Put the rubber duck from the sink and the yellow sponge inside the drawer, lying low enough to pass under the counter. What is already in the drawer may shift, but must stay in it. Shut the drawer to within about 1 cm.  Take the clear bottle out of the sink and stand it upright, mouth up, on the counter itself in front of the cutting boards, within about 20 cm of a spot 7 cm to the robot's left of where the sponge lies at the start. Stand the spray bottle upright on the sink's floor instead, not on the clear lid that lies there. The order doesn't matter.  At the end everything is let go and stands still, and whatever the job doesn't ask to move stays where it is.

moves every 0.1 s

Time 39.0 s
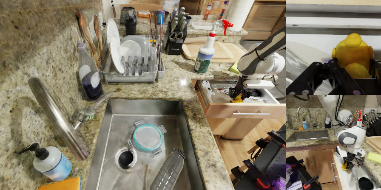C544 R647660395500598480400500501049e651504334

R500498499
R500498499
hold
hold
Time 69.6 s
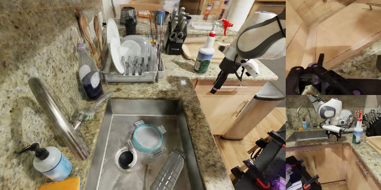C544 R588619377482598493451485414088e649485300

R447485424490461498500
R449492423491461498500
R450498422492461498500
R451506422493460498500
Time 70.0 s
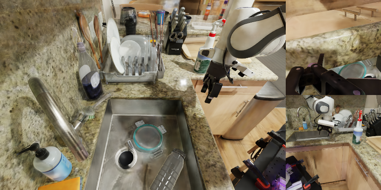C544 R569614355487597479487478403088e646485297

R451514424493460498500
R451524428492460498500
R452532432491461497500
R453541437490461497500
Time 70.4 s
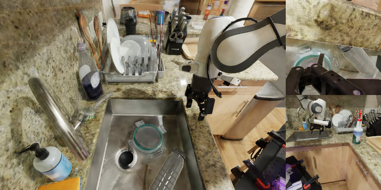C544 R552617334497596471526472407088e637488299

R453547440490461496500
R454555445489461496500
R454561448489461496500
R460561456489466496500
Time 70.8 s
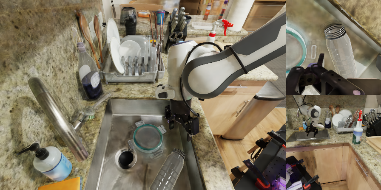C544 R537630317511593465558465426088e622499307

R466559463489470496500
R476546474491478497500
R484535482493484497500
R493520490496490498500
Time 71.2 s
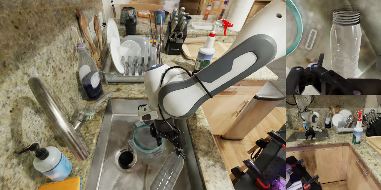C544 R528643310521590462571459443088e609512312

R500509494497494498500
R504503494498496498500
R507501494499497498500
R509502493499497498500
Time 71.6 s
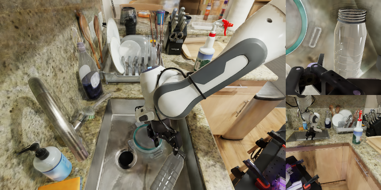C544 R527644310522590461573459445088e608515313

R510503492499497498500
R509503493499498498500
R507503495
R505502498
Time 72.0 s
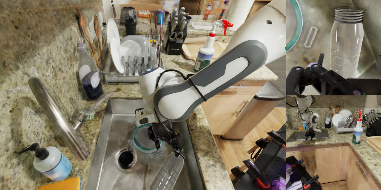C544 R528645308524589461573457447088e607515313

R504501500
R502499501
R501499501
hold
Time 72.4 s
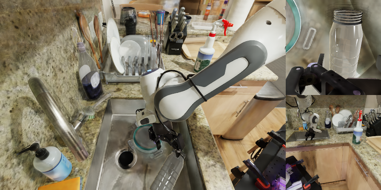C544 R529645308524589461573457447088e608515314

hold
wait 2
R502507495
R503515490500501500500
R507531482
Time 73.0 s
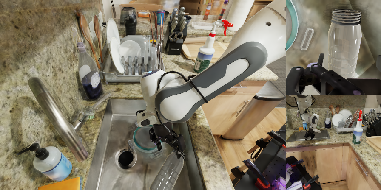C544 R530647307525588460573456448088e607516314

R508545476501502501500
R508550476
R508549478
R504539484
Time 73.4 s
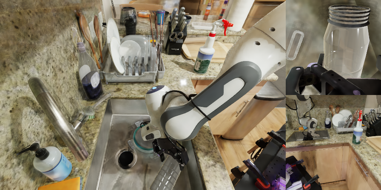C544 R534659300524588460573456448088e605519314

R502529490502503500500
R498518496502503500500
R497510500502502500500
R496506502502502500500
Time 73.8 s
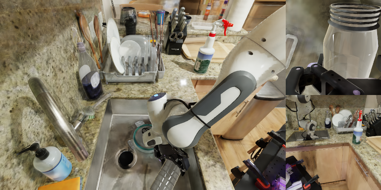C544 R535664297524588459573456448088e603521315

R495504502502502500500
R495504502502502500500
R495504502502502500500
R496504502
R497504501
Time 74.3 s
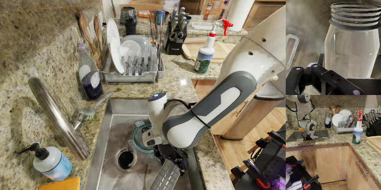C544 R534664298523588460572456447088e603521314

R498504501
R498503501
R498502501
hold
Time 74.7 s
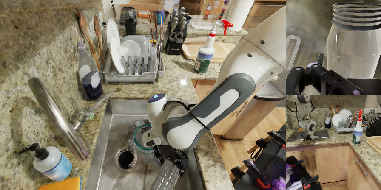C544 R534665298523589460572457446088e603522314

hold
hold
hold
hold
hold
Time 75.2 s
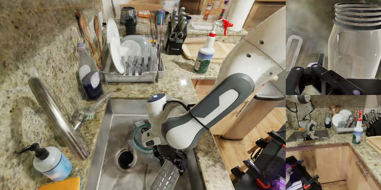C544 R534665298523589460572457446088e603522314

R501499500500500500460
R501499500500500500460
R501499500500500500460
R501498499500500500460
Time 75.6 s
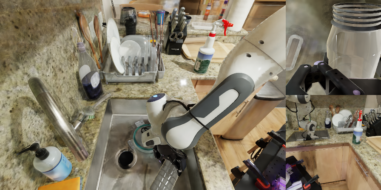C544 R533665298523589460572457446074e603522314

R502499499500500500460
R502499499500500500460
R502490499500500500460
R502482499
R502462499
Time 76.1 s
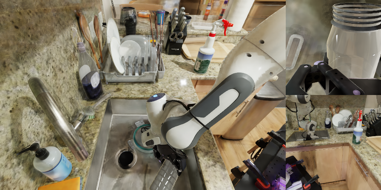C544 R533664298523589461572457446074e603521314

R502442499
R498420500502499498490
R495406501503499497490
R488402506508498495490
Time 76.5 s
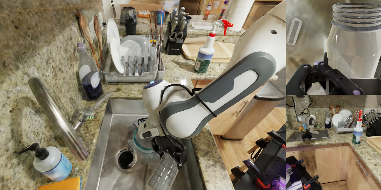C544 R530646299525589463572457446074e607513310

R481404512512496493490
R488412526517494491490
R495419536520493489490
R513431551521493489490
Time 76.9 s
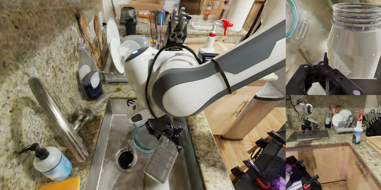C544 R527620306535592481572461443074e611506304

R526440561522493489490
R541451567521494490490
R551458568521494491490
R559466567520494492490
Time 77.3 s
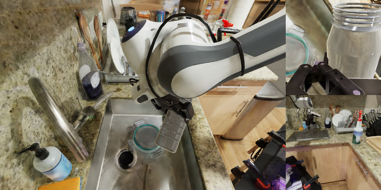C544 R536606327545589505573467440074e615501301

R567472564519493493490
R573477561517493493490
R576480560516492494490
R576484560515492495490
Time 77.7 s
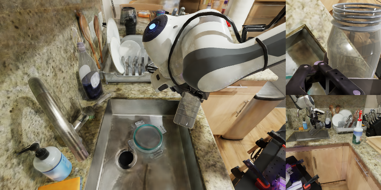C544 R555600348552582524573473437074e624494299

R576487560514491496490
R576488559513491496490
R575489557513491496490
R575489556513491496490
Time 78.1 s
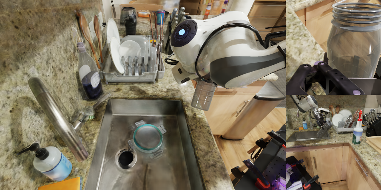C544 R576597368555573541575479438074e633489297

R573490556513491496490
R573490555514492497490
R572490555514492497490
R571491555514492497490
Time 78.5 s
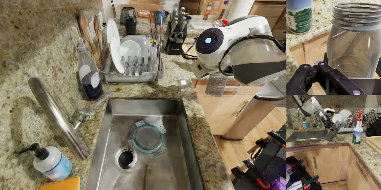C544 R597595388555562556579483441074e642486296

R569491555514493498490
R568491555514493498490
R567491555514493498490
R566491556515493498490
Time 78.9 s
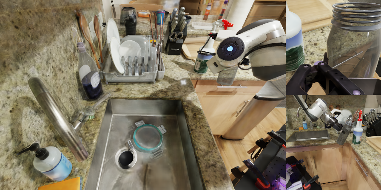C544 R617592408554549569582488444074e647484297

R565491556515493498490
R564492557514493498490
R563493558514493498490
R561495560514493498490
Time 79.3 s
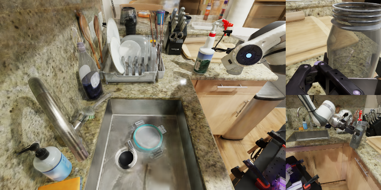C544 R638588426550534580586494449074e651485301

R559498562514494498490
R550500559512494499490
R542500556511495499490
R529505546508496500490
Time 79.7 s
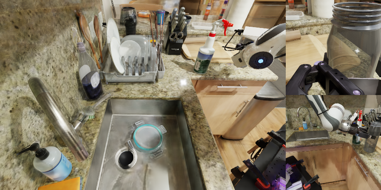C544 R655587441546521586588498453074e652487309

R520509537506497500490
R510522525503497501490
R504533517
R502535511
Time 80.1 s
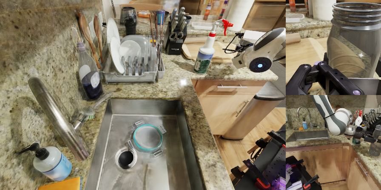C544 R658593447543518588590500456074e650491316

R501531509
R502523508
R501516507
R501509506
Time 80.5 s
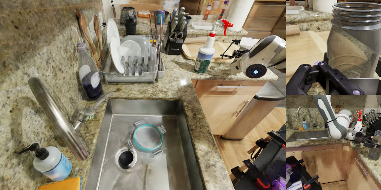C544 R658601448543519588590500456074e647494321

R501503506
R500499505
R500498504
R500498504
R500499503
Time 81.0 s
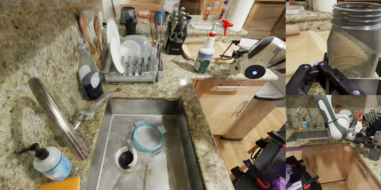C544 R658601448543519588590500456074e646495322

R500499503
R501500502
R502500502
R502500501
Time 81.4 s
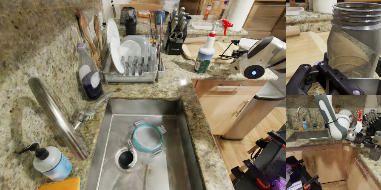C544 R658601449543518588590500456074e647495322

hold
hold
hold
hold
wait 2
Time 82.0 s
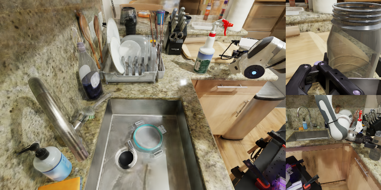C544 R659601449543518588590500456074e647495322

R500500499500500500515
R500500499500500500515
R500500499500500500515
R499500499500500500509
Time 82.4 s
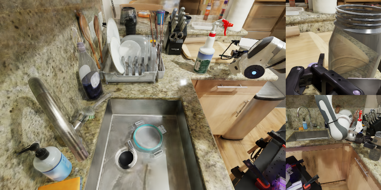C544 R659601449543518588590500456088e647495322

R496499491
R492497484
R485493467
R479488451500501501500
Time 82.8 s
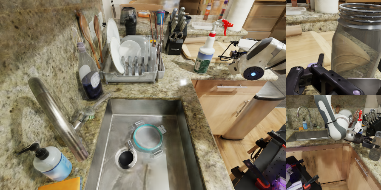C544 R656601447542517589590500457089e647494320

R479475443498504507500
R481463440496506512500
R490449451494508519500
R498441460491509524500
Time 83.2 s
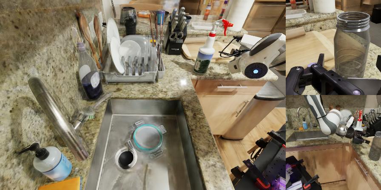C544 R649593435545524586587511452089e650488309

R502436468490510529500
R502435473489510532500
R500437476489511534500
R496440478489511534500
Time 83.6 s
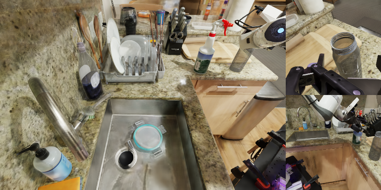C544 R649574430545545577572532439089e661482291

R491443483489511534500
R487446487490511534500
R482449491490512533500
R478452494489512533500
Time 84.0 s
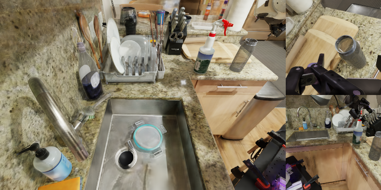C544 R647557426537565566548548426089e668480281

R473457497488514531500
R470460500487515530500
R463466505486517528500
R458471510485518527500
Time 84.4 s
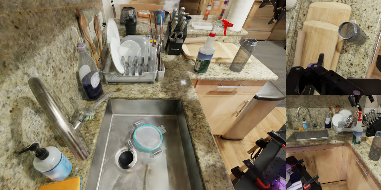C544 R640544424524582552517549415089e669481281

R448481518483519524500
R440490526481521522500
R433498532480523519500
R428503537480525517500
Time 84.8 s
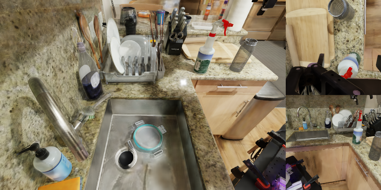C544 R625540427513594532487534407089e660482294

R425506539480525515500
R424507539480525514500
R431507535482523512500
R438507533484521510500
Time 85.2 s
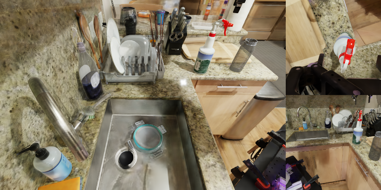C544 R607543434504599509458510410089e645492315

R451505528489515506500
R461503522492510504500
R472500516496505503500
R479498510498502503500
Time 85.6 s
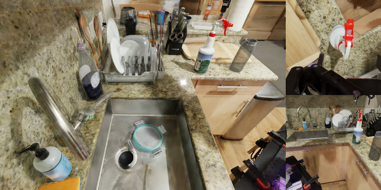C544 R599545439502600500447501415089e638505330

R485497507
R487497503
R488498501
R488499500
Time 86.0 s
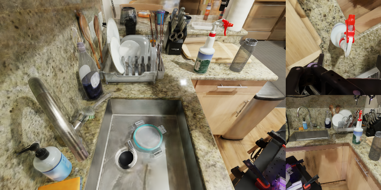C544 R598544440501600500447501415089e637508333

R490501500
R493502500
R497502500
hold
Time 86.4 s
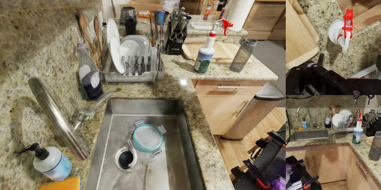C544 R595545440500600500447500415089e637510334

hold
hold
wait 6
R501508499500502500473
R502517498500504500473
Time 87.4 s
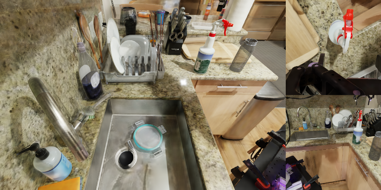C544 R596545440500600500447500415082e637509334

R502535498500505500475
R502549497501504500485
R502551495501503499494
R503547492
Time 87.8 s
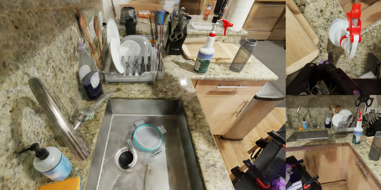C544 R595558442499600499444499417062e637506331

R505535491
R506525492
R507514493
R507506495
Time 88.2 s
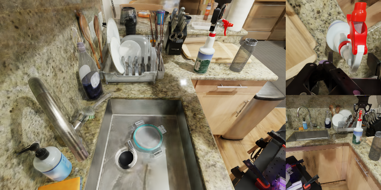C544 R595567440498600498443498418062e637504329

R506501496
R505499498
R505499499502500498500
R504500500502500498500
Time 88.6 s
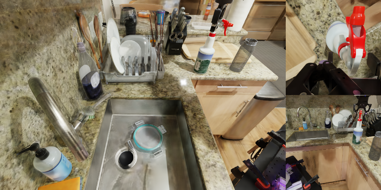C544 R595566440499600499443498418062e637503328

R504500500
R502500500
hold
hold
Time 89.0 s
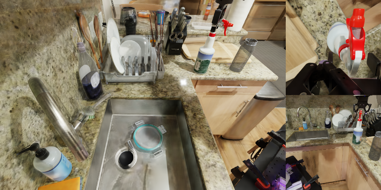C544 R596567440500600500443500418062e637502327

hold
hold
hold
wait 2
R499500500500500500460
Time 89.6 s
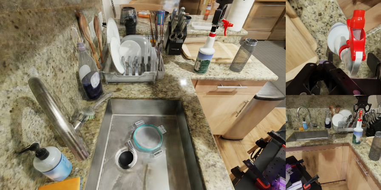C544 R596566440500600500443500418061e637502327

R500500500500500500460
R500500500500500500460
R500500501500500500460
R500499500500500500460
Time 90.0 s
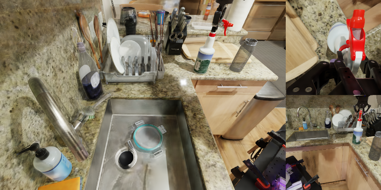C544 R596566440500600500443500418029e637502327

R500499500500500500467
R500499500500500500476
R500499500500500500484
R499491500500500500484
R499482500500500500484
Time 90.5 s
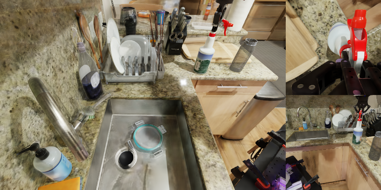C544 R596566440500600500443500418016e637502327

R498475496500499500490
R496469492
R491471479500496500490
R487474467500493500490
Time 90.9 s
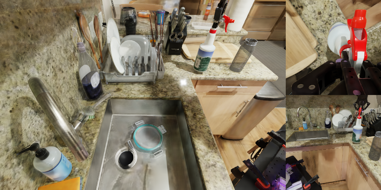C544 R594561438500600501445501417016e638501325

R479478447499490499490
R474481429499486500490
R470483416499484500490
R469484409500482501490
